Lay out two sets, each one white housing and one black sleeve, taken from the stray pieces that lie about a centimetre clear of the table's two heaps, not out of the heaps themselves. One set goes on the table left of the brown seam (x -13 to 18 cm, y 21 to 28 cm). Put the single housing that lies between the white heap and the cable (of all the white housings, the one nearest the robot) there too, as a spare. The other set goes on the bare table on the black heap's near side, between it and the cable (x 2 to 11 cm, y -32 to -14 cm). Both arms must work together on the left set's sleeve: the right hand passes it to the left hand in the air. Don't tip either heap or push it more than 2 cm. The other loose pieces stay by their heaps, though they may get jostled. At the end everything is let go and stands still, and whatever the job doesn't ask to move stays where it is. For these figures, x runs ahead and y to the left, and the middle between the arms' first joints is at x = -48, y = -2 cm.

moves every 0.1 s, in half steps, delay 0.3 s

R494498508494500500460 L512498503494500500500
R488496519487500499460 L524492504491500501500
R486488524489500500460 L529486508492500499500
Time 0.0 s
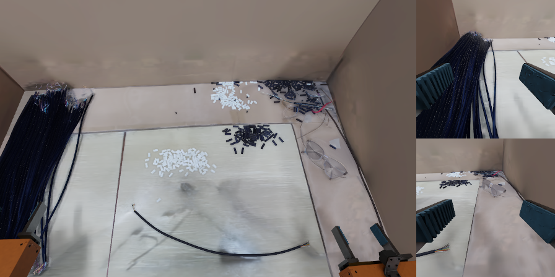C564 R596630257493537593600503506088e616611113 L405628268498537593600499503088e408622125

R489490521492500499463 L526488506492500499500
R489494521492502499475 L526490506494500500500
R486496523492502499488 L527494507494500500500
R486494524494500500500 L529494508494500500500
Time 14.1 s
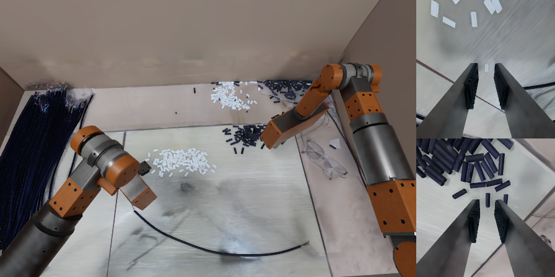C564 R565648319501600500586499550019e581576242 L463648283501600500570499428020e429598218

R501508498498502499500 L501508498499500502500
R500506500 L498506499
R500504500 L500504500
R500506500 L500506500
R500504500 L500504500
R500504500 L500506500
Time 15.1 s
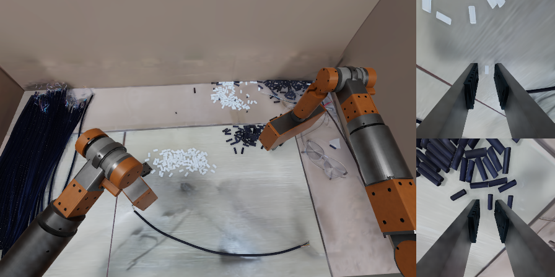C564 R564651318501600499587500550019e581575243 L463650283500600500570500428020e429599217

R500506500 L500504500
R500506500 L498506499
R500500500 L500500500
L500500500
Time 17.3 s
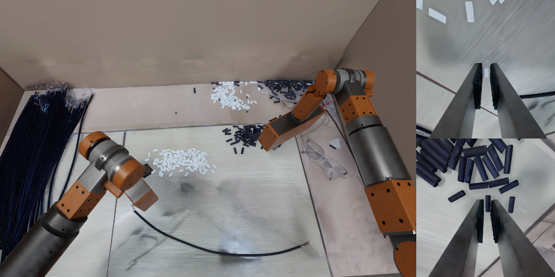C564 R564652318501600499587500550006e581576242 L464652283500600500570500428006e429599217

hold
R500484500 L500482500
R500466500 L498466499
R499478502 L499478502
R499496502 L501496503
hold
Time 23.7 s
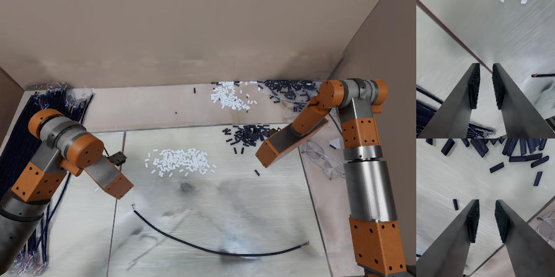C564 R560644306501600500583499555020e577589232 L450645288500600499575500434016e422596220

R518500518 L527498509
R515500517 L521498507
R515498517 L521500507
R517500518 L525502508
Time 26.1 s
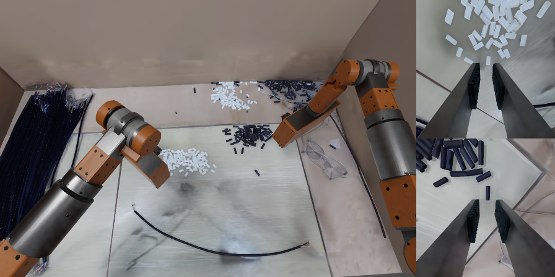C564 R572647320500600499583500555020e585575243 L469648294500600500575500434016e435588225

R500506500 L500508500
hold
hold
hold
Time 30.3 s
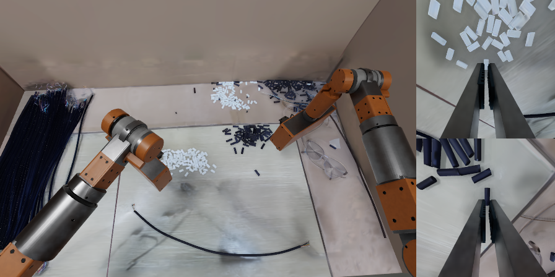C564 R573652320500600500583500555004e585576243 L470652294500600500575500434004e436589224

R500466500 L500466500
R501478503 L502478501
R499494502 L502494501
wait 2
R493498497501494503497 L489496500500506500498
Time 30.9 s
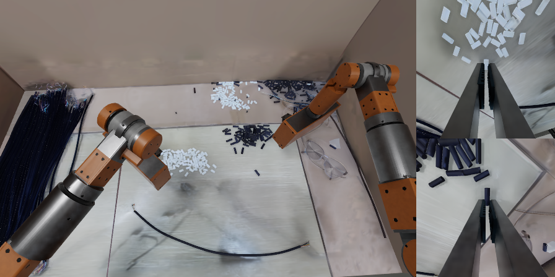C564 R573648320500600500584500555004e585576242 L470648293500600500575500434004e435589225

R486496492503488503497 L477492499500514500498
R485496489503488503497 L472492499500516500498
R487496490502490505497 L476494501500512500498
R489496491503492503497 L476496501500510500498
R487498490501492503497 L473498497500510500498
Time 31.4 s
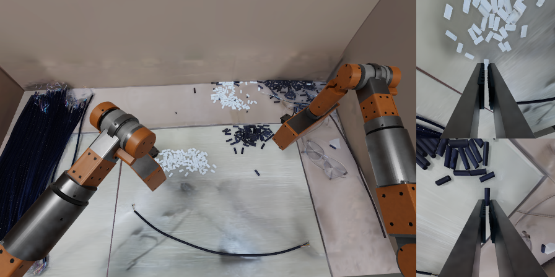C564 R571647319499600502580500560004e584579241 L466647293500600500569500428004e433590225

R483500489501492503497 L470498499500510500498
R485498489501492503497 L472498499500510500498
R483498489501492503497 L472498499500510500498
R489498491501494503497 L479498498500508500498
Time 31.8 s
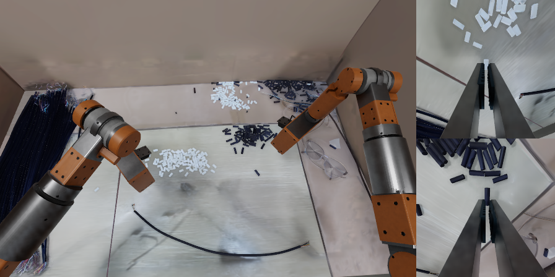C564 R568646317496600503576501565004e583583238 L461646293500600500563499423004e428591225

R489500491501494503497 L477500499500508500498
R487500490503492503497 L474500500500510500498
R483500489503492503497 L472500499499510502498
R483500489501492503497 L472500499500510500498
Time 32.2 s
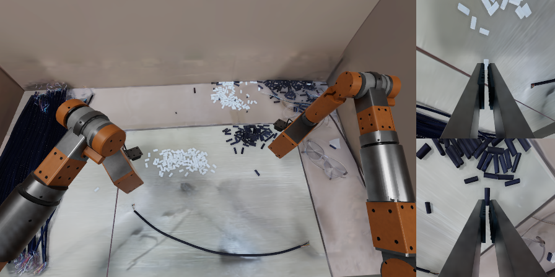C564 R565646315494600503572502569004e581585236 L456645293501600500558499418004e423592225

R485498489501490503497 L470500499500510500498
R489500491501494503497 L477502499502508501498
R489500491501494503497 L479502498502508501498
R487498490503492503497 L475504498500510500498
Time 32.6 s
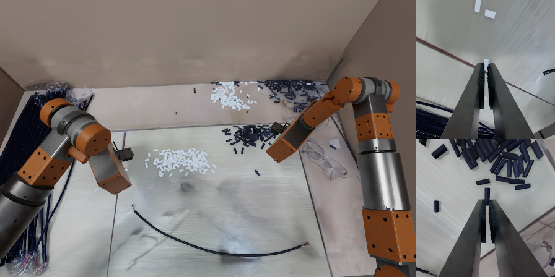C564 R562645313491600504568503574004e580588234 L450645293500600499552499414004e419592224

R485500489503492503497 L472504499500510500498
R483500489501492503497 L470502499499510502498
R483500489501492503497 L470502499500510500498
R489500491501494503497 L478502500500506500498
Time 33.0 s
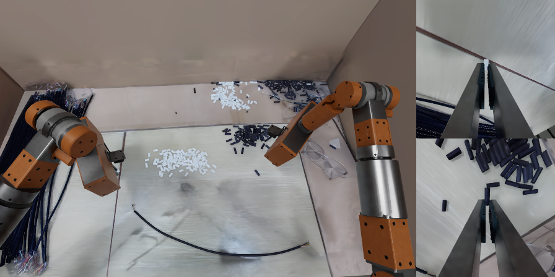C564 R558645310488599505563503578004e579590231 L444646292500600500545500411004e414593224

R487500490501492503497 L479506498500508500498
R483498489503490503497 L475508498500512500498
R480498485503490503497 L470508499499512502498
R480500485501490503497 L472508499500514500498
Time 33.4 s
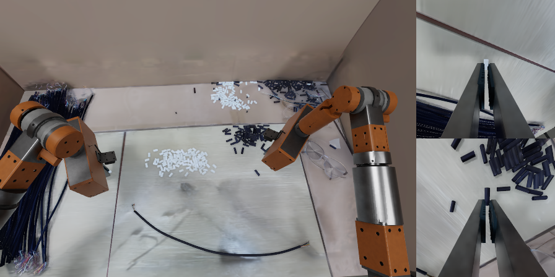C564 R555645308486599506558504582004e578592229 L440647292500600500538500407003e410593223

R487500490501492503497 L480506501500510500498
R485498489503492503497 L487506499500510500498
R478498485502490505497 L489508500500514500498
R476498484502488505497 L487510499500514500498
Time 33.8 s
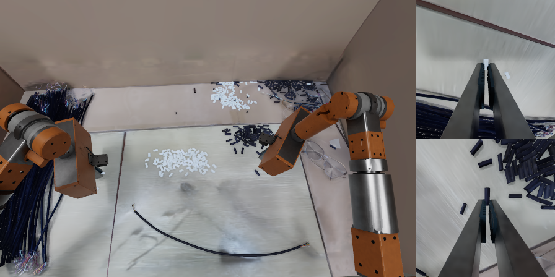C564 R551645306483598506552504586004e577594227 L434648292500600500530500405003e405594222

R482498486503490503497 L490508498500512500498
R480498485503490503497 L492508499499508502498
R478498485502488505497 L497506501500506500498
R476498484502488505497 L498506499500506500498
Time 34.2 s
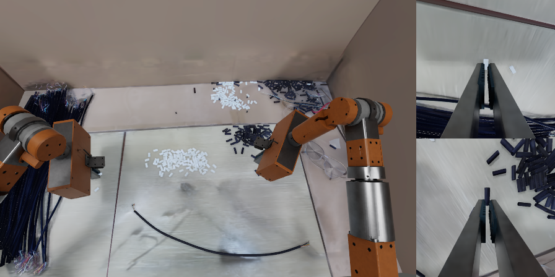C564 R547644302479598506545503589004e576597225 L432650292500600500520500402003e403594222

R480498485501490503497 L498506499
R480498485501488503497 L500504500500502500522
R479496487502488505497 L498500499500500500522
R480498485502490505497 L498500499500500500513
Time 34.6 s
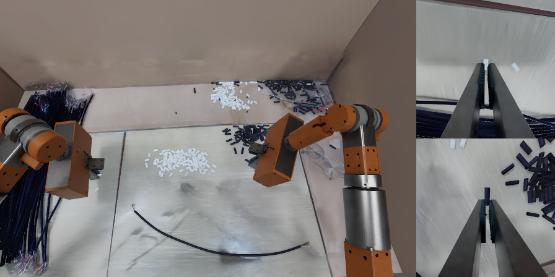C564 R542644299476597506536504593004e575598222 L432651292500600500516500401003e402594222

R480498485503490503497
R489498491502494501497
R490498494501494503497 L500498500
R486496492501492503497 L500494500
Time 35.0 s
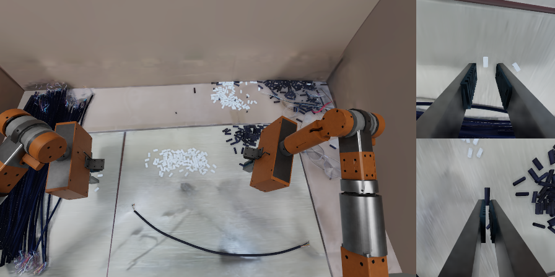C564 R538643296472596505528503596004e574599221 L431651292500600500516500401024e402594221

R487496490501492503497 L500494500
R489496491503492503497 L500496500
R490496492501494503497 L500496500
R490498492501494503497 L500496500
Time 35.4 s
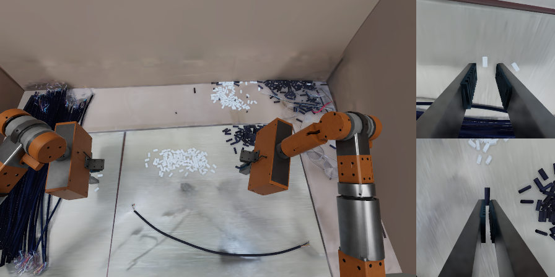C564 R535642295470595505523502597004e573600220 L432651291500600500515500401024e402594221

R493498495
R496498498500496500497 L502494501
R496498498 L504492502
R497498497501496503497 L504492500
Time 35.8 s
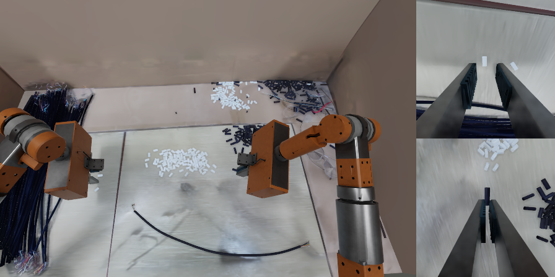C564 R533642293468595505519502598004e572601219 L432650291500600500515500401024e402594222

R496498498 L504492500
R498498499502496501497 L504492500
R499498497 L504492500
R499498497499496502497 L504492500
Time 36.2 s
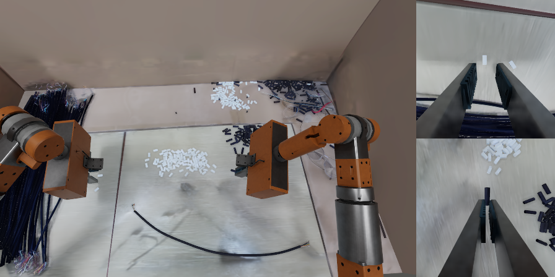C564 R532641292467594504516501599004e572601219 L431649291500600499515500401024e402593222

R496498498 L504490500
R498498499502496501497 L504492500
R496498498 L504492500
R497498497501496503497 L504492500
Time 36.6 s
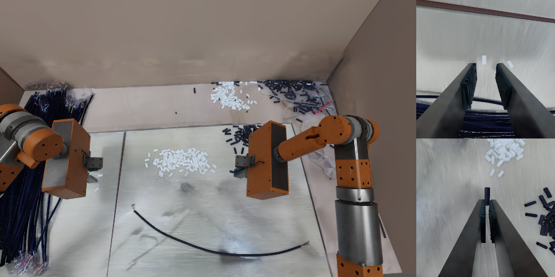C564 R531641292466594503513501599004e572601219 L432647291499600499515500401024e402593222

L504492502
L502496501
hold
hold
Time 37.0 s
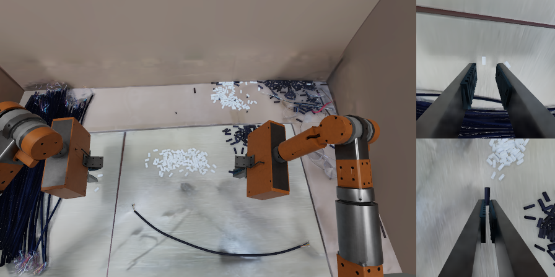C564 R531641291465593503510500600004e573601219 L433646291499600499515500401024e402593223

hold
R490500498500498504497 L510492498500500494500
R478500495500496506497 L519484497502502486500
R476500495500498506497 L521482496502502484500
R478500495501498507497 L517484496501502487500
R479502493501498507497 L519488497500502489500
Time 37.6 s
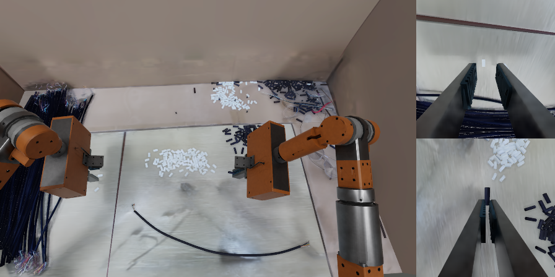C564 R530641291463593503509501600004e572601218 L435644291503600500515500401024e402593223

R477500493500498506497 L523488497502502490500
R476500495500498506497 L526488495502502490500
R477500497500498506497 L526488495500500489500
R476500495500498504497 L524488495500500489500
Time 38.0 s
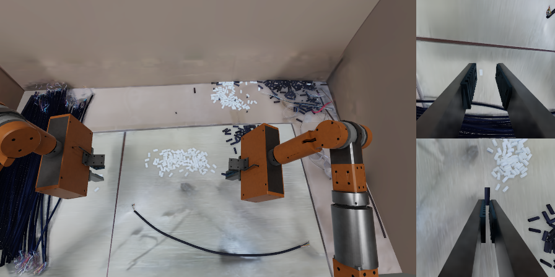C564 R524641290458591502507501600004e571602217 L440640290514599501514499401024e402594222

R483500495500498504497 L519490497501502492500
R481500494500498504497 L520492498501502492500
R478498495500498504497 L524492495502502490500
R476498495500498506497 L526490495502502490500
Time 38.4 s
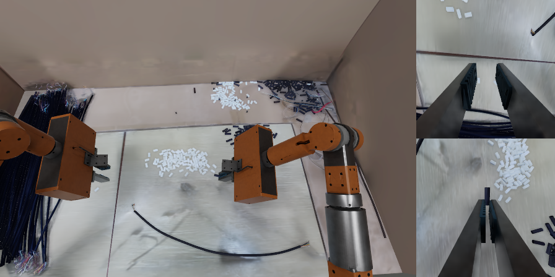C564 R519641289454589502505501600004e569602216 L445638289521598502513499401024e403595220

R476500495500498506497 L526490495500500489500
R476500495500498504497 L526490495500500489500
R482500497500498504497 L519494495501502492500
R482500497500498504497 L521494496501502492500
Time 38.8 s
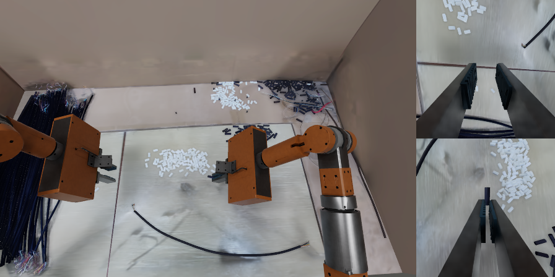C564 R515641288450587501504501600004e567602215 L450636288529596502512499401024e404596219

R478500495500498504497 L524492495499502491500
R476498495500498506497 L526490495500502489500
R476498495500498506497 L525490497502500490500
R476500495500498506497 L526492495502500490500
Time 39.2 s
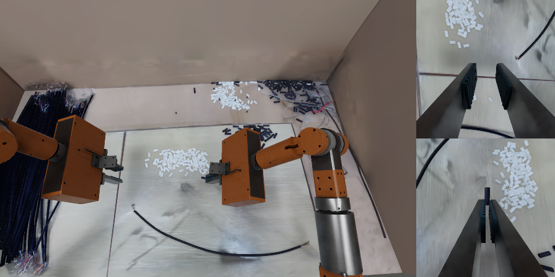C564 R510640287448585501503501600004e565602214 L455634287536593502511498401024e406598218

R483500495 L521494496501502492500
R483500495500498504497 L521494496501502492500
R478498495502498505497 L526494495500502489500
R476498495500498504497 L526494494500502489500
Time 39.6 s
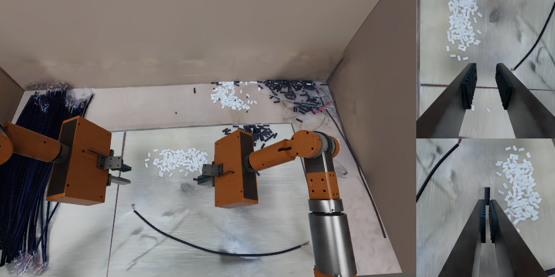C564 R506640286444583500502501600004e564602213 L460632287542591503510499400024e408599217

R476498495500498506497 L526492495502500490500
R476498495500498506497 L526492495502500490500
R482498497 L521496496500502494500
R484498498500498504497 L521496496501502492500
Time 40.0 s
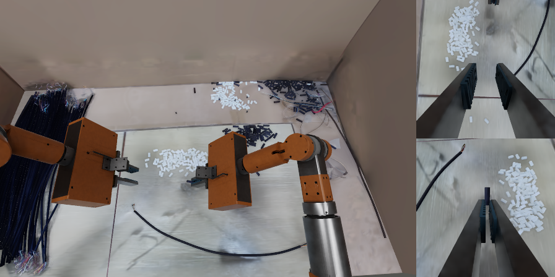C564 R501640285441580499500501600004e562602212 L466631286549587503509499400024e410600216

R484498498501498507497 L526496495500502489500
R484498498500498506497 L526496495500502489500
R484498496 L525494497501500492500
R486498497500498504497 L521498496501500492500
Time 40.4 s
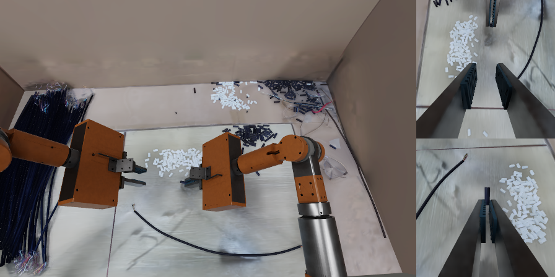C564 R497640284437578499499501600004e561601212 L472629285556583503507499400024e412602214

R487498499 L521498496501502492500
R492500499501500503497 L514498497
R492498499500498504497 L513500499500502494500
R492498499500498506497 L513502499500502489500
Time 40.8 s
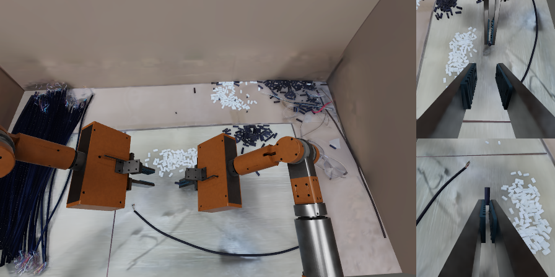C564 R494640283435576497497501600004e560601211 L477629284561579503507499400024e413603213

R494498500 L512502496500500489500
R494498500500498504497 L512502498501500492500
R494498500 L512502498500502494500
R496498500500498504497 L510502498500502494500
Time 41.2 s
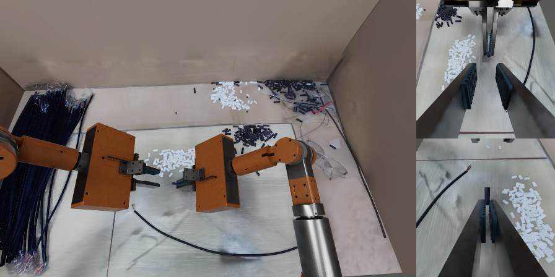C564 R492639283433574497496501600004e560601211 L480629284566575503506499400024e414604212

R496498500 L509502499500500494500
L504502500
L504504500
L506506500
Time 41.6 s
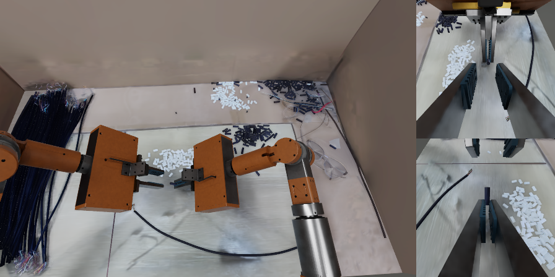C564 R491639283430572496495501600004e559601211 L482629284569572503505500400024e415605211

L506506500
L506506500
L504506500
L504504500
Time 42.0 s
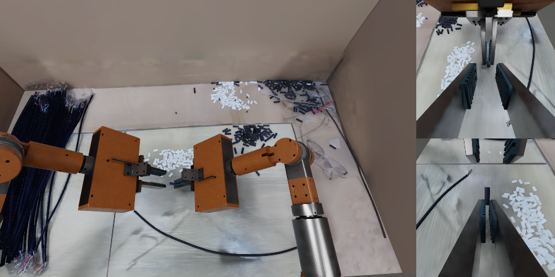C564 R491639283430572496495501600004e559601211 L483630284570571503505499400024e416605210

L504504500
L504506500
L506506500
L504504500
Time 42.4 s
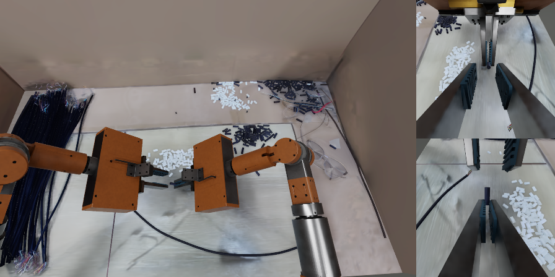C564 R491639283430572496495501600004e559601211 L484631284570571503505499400024e416606210

hold
hold
hold
hold
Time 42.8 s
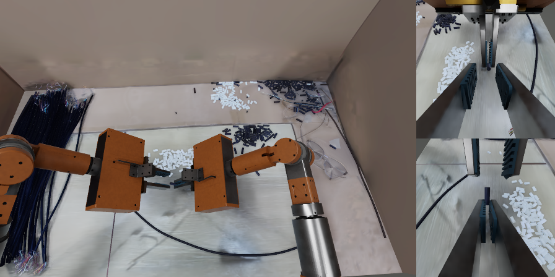C564 R491639283430572496495501600004e559601211 L485632284570571503505499400024e417606209

L503502499
L505504498
L506506496
L506506496
L506506496
L503504497
L504504500
L506506500
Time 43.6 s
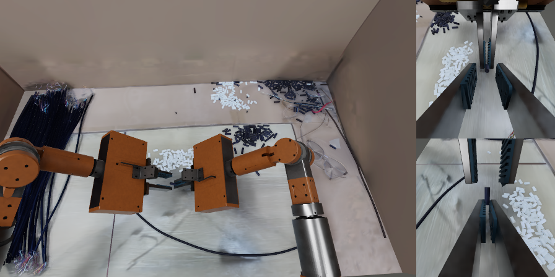C564 R491639283430572496495501600004e559601211 L486633283570571503505499400024e418606209

L506506500
L506506500
L506506500
L504506500
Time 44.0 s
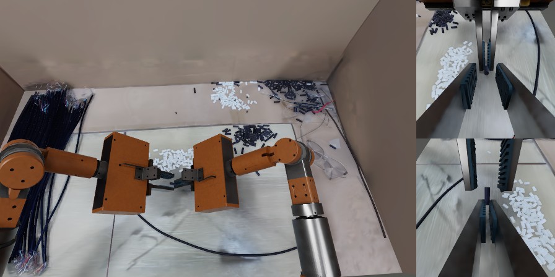C564 R491639283430572496495501600004e559601211 L487634283570571503505499400024e418607208

L503504499500500500476
L501500498500500500476
L500500500500500500486
hold
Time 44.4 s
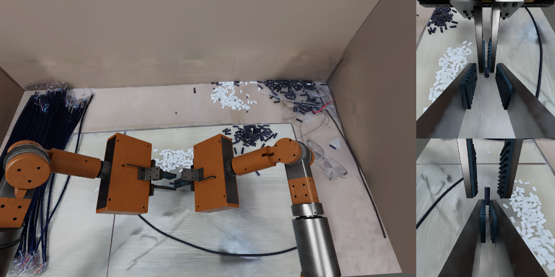C564 R491639283430572496495501600004e559601211 L488635283570571503505499400014e419607208

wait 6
R500500500500500500520
R500500500500500500520
R500500500500500500513
hold
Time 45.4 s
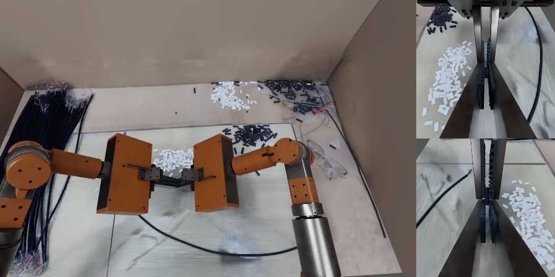C564 R491639283430572496495500600011e559601211 L488635283570571503505500400004e419607208

hold
hold
hold
R506494500 L494494500
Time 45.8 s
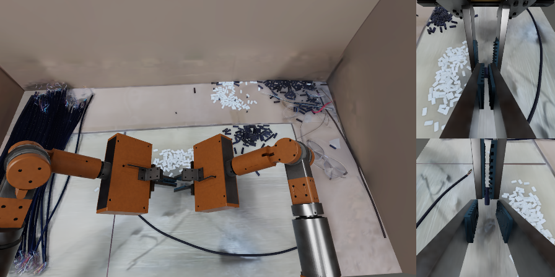C564 R491639283430572496495500600023e560601211 L488635283570571503505500400004e419607208

R511488500 L490488498
R510492502501498498500 L481492503501498498497
R509496504503494493500 L474494506501494498497
R509496504504492491500 L472496506500492500497
R507496503503492493500 L474498505500494500497
R508498506502494494500 L474500506500494500497
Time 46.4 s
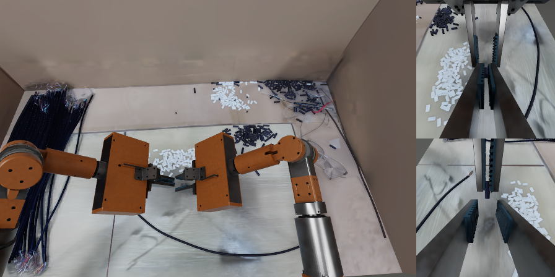C564 R492637283431572495493500600023e560601212 L486633283571570504506500400004e418607208

R508498506504494495500 L473502508
R509500504504494495500 L474504506500496500497
R508500506502496494500 L475504509501494498497
R508500506502496494500 L473504508501494498497
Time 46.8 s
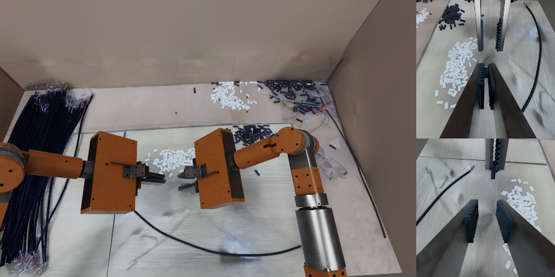C564 R494636284436576493487498599023e561599215 L480633285571570508511500401004e415608206

R507500505502496494500 L476502505
R507500505502496494500 L477504508500496500497
R508500506502494494500 L475506509500494500497
R508500506502494494500 L473506508
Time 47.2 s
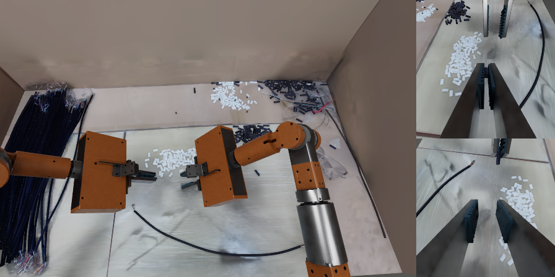C564 R496637285439579493484497599023e561597217 L475634286571570511515500401004e412609205

R508500506502494494500 L473506508500496500497
R508502506502494494500 L473504508500494500497
R507502505502496494500 L478504506
R507500505502496494500 L478506506500496500497
